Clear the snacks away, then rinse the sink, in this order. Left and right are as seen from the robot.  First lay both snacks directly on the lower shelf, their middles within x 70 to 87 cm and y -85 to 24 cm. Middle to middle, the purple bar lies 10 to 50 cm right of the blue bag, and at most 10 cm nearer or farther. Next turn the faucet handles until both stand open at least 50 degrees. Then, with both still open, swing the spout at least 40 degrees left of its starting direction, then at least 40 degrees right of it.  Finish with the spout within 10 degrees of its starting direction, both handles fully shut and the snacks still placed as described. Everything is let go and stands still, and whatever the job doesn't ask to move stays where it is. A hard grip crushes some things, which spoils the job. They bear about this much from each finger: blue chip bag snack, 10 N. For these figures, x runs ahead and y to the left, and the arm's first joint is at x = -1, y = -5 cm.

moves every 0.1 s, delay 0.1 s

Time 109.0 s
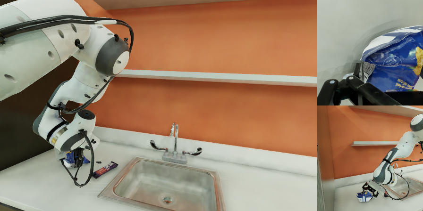C508 R392603441461582542444443560088e453471355

hold
hold
hold
hold
hold
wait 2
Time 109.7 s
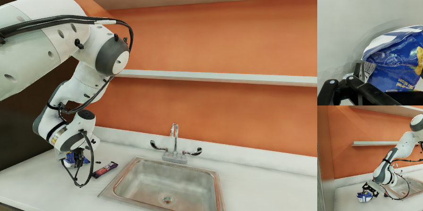C508 R392603441461582542444443560088e453470355

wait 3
R500501498
R500501498
R500501497
R500502496
R501502497
R501501498
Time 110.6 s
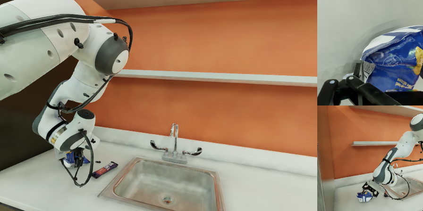C508 R392603441461582542444443560088e452470355

hold
hold
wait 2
R501500499500500500480
R501500499501500500480
R501500500501500500484
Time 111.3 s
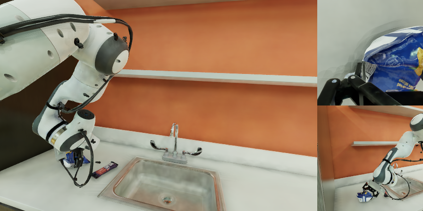C508 R392603441461582542444443560075e452470355

R500500499500500501494
hold
hold
hold
hold
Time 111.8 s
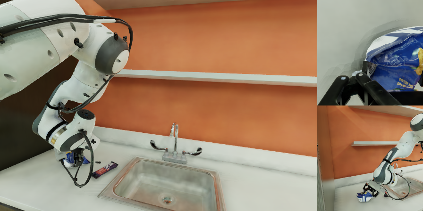C508 R393603441461582542444443560069e453470355

hold
hold
R498501501
R498495502
R498489502
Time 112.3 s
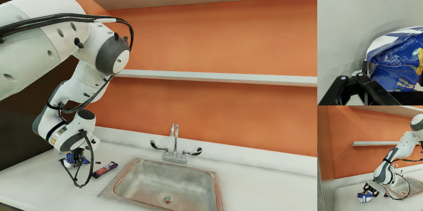C508 R393603440461582542444443560069e453469354

R498478502
R500468501
R501472499
R503480497
R503489496
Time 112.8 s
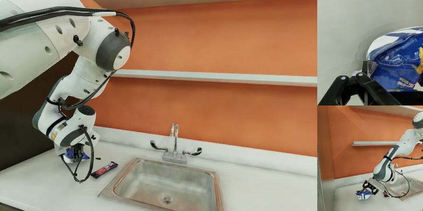C508 R392596442460581543444441558069e454467352

R502494496
R501496497
R501496498
R502495499
R502496500
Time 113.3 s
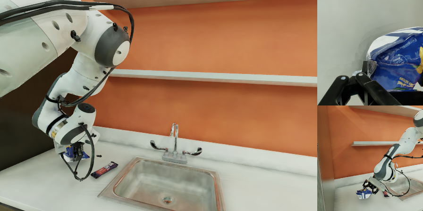C508 R392595441460581542444442559069e454465351

R501497500
hold
hold
R499502500
R499502501
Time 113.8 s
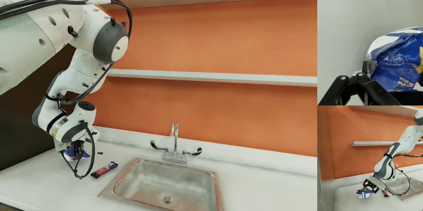C508 R392594440460582541444443560069e453463350

R499502501
R499501502
R499501502
R499501502
R500501502
R501501502
R501501502
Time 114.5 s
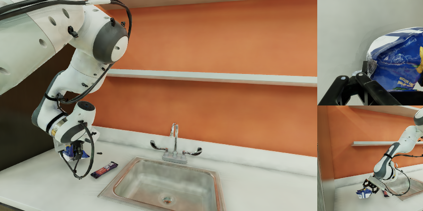C508 R392594440461582541444443560069e452463350

R501501502
R501501502
R500501502
R500500502
R500500502
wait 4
R501494500
R502488500
R505470499
R507453497
R511438494
